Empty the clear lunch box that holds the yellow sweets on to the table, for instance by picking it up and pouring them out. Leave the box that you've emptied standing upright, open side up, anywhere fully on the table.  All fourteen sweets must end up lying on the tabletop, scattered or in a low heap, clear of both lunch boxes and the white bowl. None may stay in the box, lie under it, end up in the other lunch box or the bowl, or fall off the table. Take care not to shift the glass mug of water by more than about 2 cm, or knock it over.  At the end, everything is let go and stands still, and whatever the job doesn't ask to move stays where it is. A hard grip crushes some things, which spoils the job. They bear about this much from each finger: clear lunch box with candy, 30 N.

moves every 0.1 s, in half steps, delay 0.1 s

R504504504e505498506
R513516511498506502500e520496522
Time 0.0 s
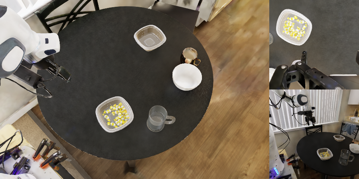C563 R428680352517598504416512552087e367583244

R529536525498512504500e541494546
R548560539496520504500e568492578
R572588555494528505500e594496611
R587618566491534507500e617506639
R595648569486538505500e631520662
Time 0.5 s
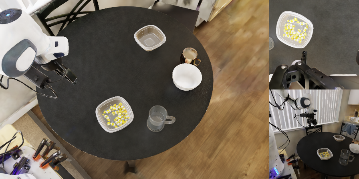C563 R433688354515599501421511560087e374583252

R603672566484540504500e636540675
R604692558484540500500e633562680
R601700546482538498500e622580675
R598700530483536494500e611594662
R588688519483532492500e593600643
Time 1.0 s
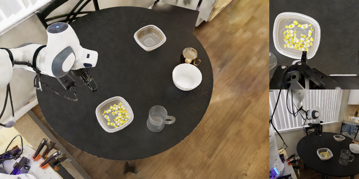C563 R449720360511599488437516576087e395589279

R577666510485528489500e575596621
R561634508487522489500e554584595
R545590510493514491500e533562565
R531546513497508492500e516536539
R523512514499504492500
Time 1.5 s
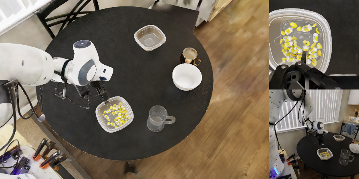C563 R459748359511597478449525582087e408604297

R517494512499502494500
R513488511499500494500
R511490505
R510494501
R508494499
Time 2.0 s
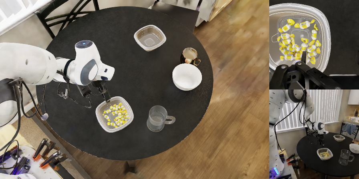C563 R461749361512597478450525583087e408606299

R506496499
hold
hold
hold
hold
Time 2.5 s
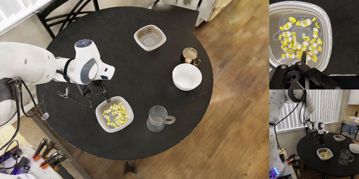C563 R462748361513596477450527583087e408606300

hold
R503530492
R509554485
R509556485
R509564489
R509562493
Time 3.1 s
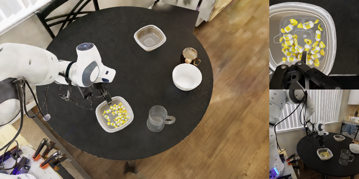C563 R462753358513596475450528582087e409608301

R508548499
R506532503506500499460
R505516508506500499460
R505508510506500499460
R505504510506500499460
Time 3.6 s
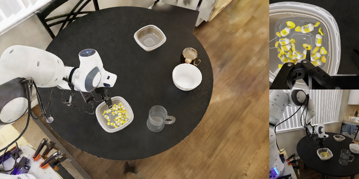C563 R463760357513596475450528582070e411611304

R503504508506500499460
R502504504504500500460
R500504500502500500463
R500504498502500500473
R500502498500500502483
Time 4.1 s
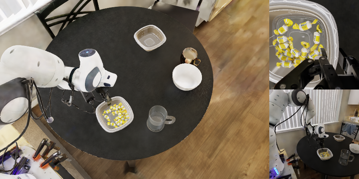C563 R463760358514596477450527583021e411611304

R500502496500500502493
hold
R496500498
R496500498
R494500499
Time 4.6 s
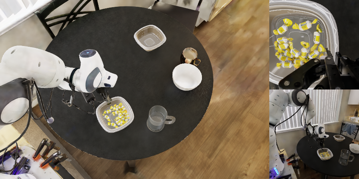C563 R464760358514596477451527583009e411612304

R494500499
R496500498
R496500498
R496498498489500495500
R496496496481500490500
R498488496474500484500
R502480504472502481500
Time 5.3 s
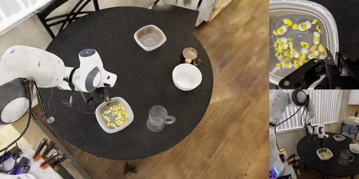C563 R463760357514595474450530581009e411612304

R511460509484502485500
R517442510497502492500
R521448506501502494500
R520454498
R514464495
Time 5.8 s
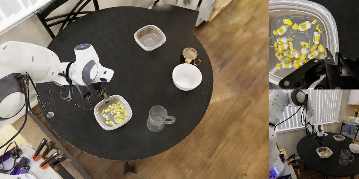C563 R462757358518593469451536579009e408611306

R507474493
R505478491
R503482494
R502486496
R500490498
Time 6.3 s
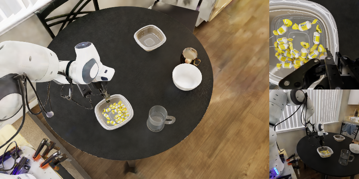C563 R464754358519593468452537580009e408610305

R498496498
hold
hold
hold
hold
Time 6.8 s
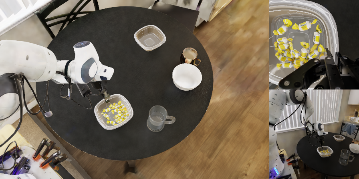C563 R463752357520593468452538579009e407609304

hold
R500502504
R500502504
R500502504
R500502504
R499500506507502509500
R497498510514504519500
R492486523523506528500
R491474535530508535500
R484458556536508539500
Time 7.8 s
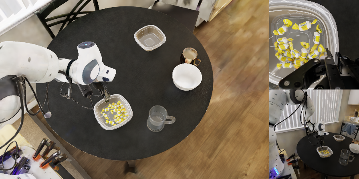C563 R462752358511595472451530582009e409609302

R479446574538508540500
R473446589536508537500
R469448596533508533500
R471458587527506529500
R469462588525506530500
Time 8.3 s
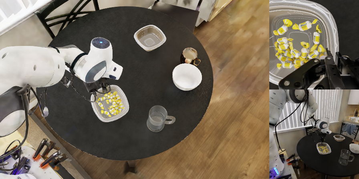C563 R458744371488599493452500588009e414606296

R471464589525506530500
R475470587523506530500
R477474591525508530500
R478476597525508532500
R479480593525508530500
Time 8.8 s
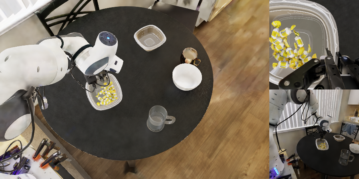C563 R452736385472596509456479587009e417607294

R480480597525508532500
R478480601527508531500
R481482594525508530500
R480482599527508531500
R480480601529508533500
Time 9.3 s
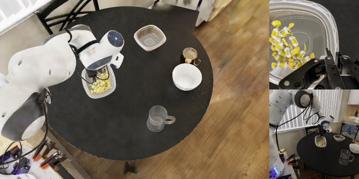C563 R446732400458588524464460584009e422612296

R483482592527508531500
R485482594531508533500
R485482592534510535500
R491484575527508529500
R497478569529510531500
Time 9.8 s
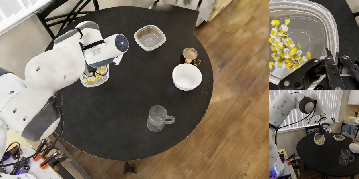C563 R440729415445574539475441577009e428619297

R500470564534512535500
R502464556538512538500
R508464543540512540500
R513470529538512536500
R516472520536512535500
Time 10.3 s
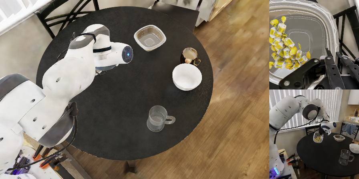C563 R437725423436555554490424565009e436626295

R516476517533510531500
R514476515531510529500
R513478513529510527500
R513478513527510527500
R515480511527510527500
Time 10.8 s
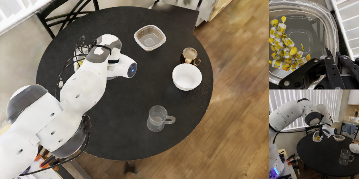C563 R437723424431534564505414551009e443634290

R517482510527510527500
R519478510529510525500
R521476512529510525500
R521470512529510525500
R523466512529510527500
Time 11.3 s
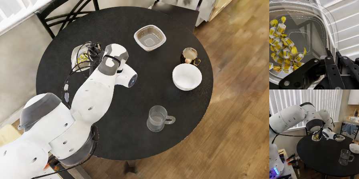C563 R436722424430516570516409538009e448641287

R525464512529510527500
R527464511529512527500
R527470509522510520500
R527476509516508515500
R527480507509506511500
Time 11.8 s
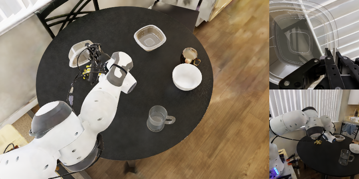C563 R436719424431499573527407525009e451649284

R527482509507506507500
R525482508505506508500
R525484506505506508500
R521488504505504506500
R516494500503504506500
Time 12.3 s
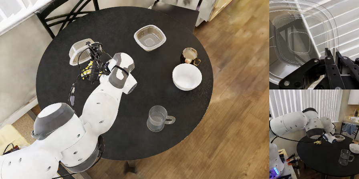C563 R438717425433496574530407522009e452651284

R508498501
hold
hold
R496500500
hold
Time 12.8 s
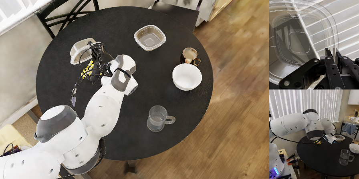C563 R439716425434493575533408520009e452652283

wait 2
R499492494487496489500
R501484490474494481500
R504480479463492470500
R503480468452488461500
R501488452447488457500
R504500437443488453500
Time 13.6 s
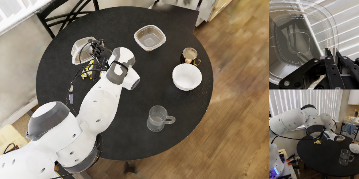C563 R441712425432506573525408530009e450643283

R510516423443490453500
R515526412445490453500
R521536405447492453500
R524542401447492453500
R526546401449492453500
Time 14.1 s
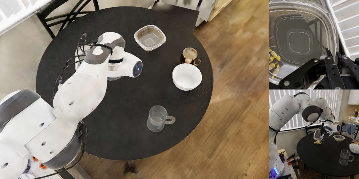C563 R443712415432540562501417556009e441624283

R528548401449494453500
R528544403451494451500
R530538402451494451500
R530534402453494450500
R530530402455494450500
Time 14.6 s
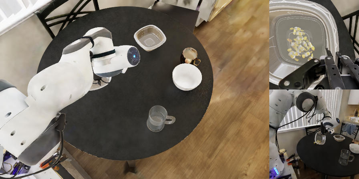C563 R448719401443570543479437575009e432612284

R532534402457494450500
R532536402459494450500
R533540404459494450500
R533542406461494450500
R530548415461492450500
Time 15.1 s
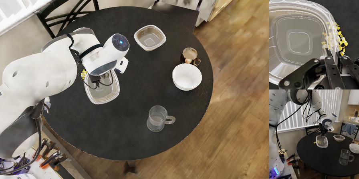C563 R453726386462591519462466586009e423606286

R528554421463492451500
R523566433465492451500
R522578443467492453500
R516562460476494462500
R513568473478494466500
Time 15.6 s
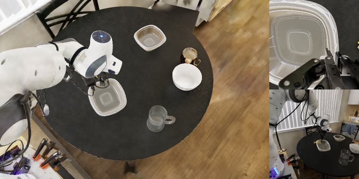C563 R457738374487599495453498588009e416605292

R516570482481494468500
R518572484483494470500
R513556493488494477500
R514550499492494483500
R516542502494494484500
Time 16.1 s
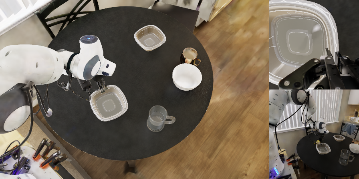C563 R457749370502599483452516586009e414608299

R519538504496496484500
R517536506497496486500
R515532507497496488500
R515528509497496490500
R515524509497496490500
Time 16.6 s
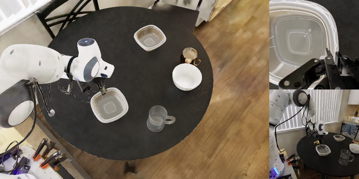C563 R457755369507598480452521585009e414612302

R515522509499496490500
R515522509499496492500
R513520507501496494500
R513516507501496494500
R513512507501496494500
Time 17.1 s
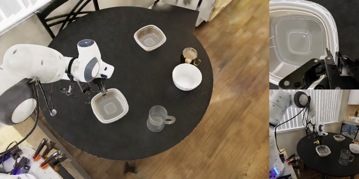C563 R457758370509597479452523585009e414614304

R513510507501496494500
R513508507501496494500
R513506507501496494500
R513506507501496494500
R509506507501496494500
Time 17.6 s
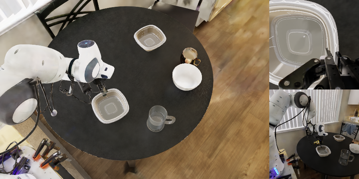C563 R458759370510597479452523585009e414614305

R505506506
R502504502
hold
hold
hold
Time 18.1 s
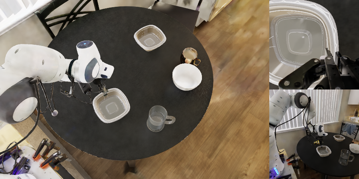C563 R459760371512597480451524584009e413615306

hold
R500498500500500502521
R498498500500500502521
R498498500498500502518
R498498498498500502509
hold
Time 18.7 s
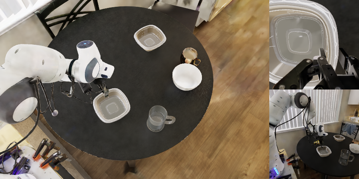C563 R459759371512597480451524584030e414615306

hold
hold
hold
hold
hold
hold
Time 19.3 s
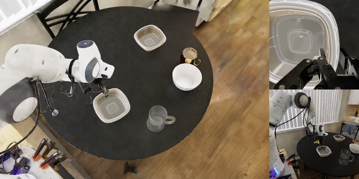C563 R459759370512597479451524584030e413615305

R494468505500500502540
R493436509502500502540
R491390511502500500540
R489354511502500500540
R490378503500500500536
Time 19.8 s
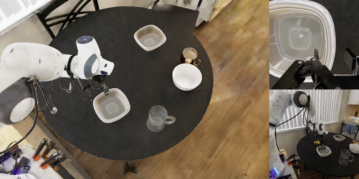C563 R459752372512597479451524584055e412612304

R492416497500500500527
R493462489500500500518
R493494487500500500509
R492504485
R493504487
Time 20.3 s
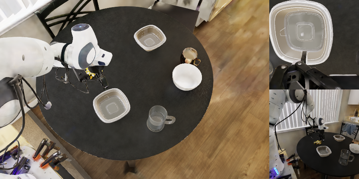C563 R458739374512597479451524584087e409606299

R495500490
R498498496
R500494500
R500494502
R500494500
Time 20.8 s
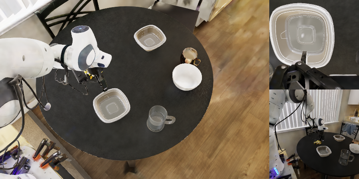C563 R458740372512597478451524584087e409606299

R500496500
hold
hold
hold
hold
